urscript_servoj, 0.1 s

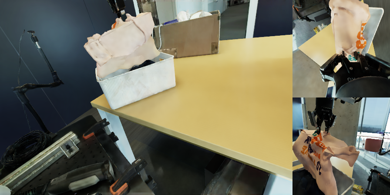R joints 3 11 23 -102 -12 119 43, 600 244 368, 16 -4 -99, 21 98 -1, 41. Camera 290 -368 356, 41 77 -49, 80 -56 -22
servoj([0.0568, 0.1966, 0.3954, -1.7754, -0.2163, 2.0814, 0.7466])
rq_move(137)

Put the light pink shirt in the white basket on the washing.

servoj([0.1145, 0.3281, 0.3826, -1.7843, -0.3290, 2.2030, 0.8799])
rq_move(252)
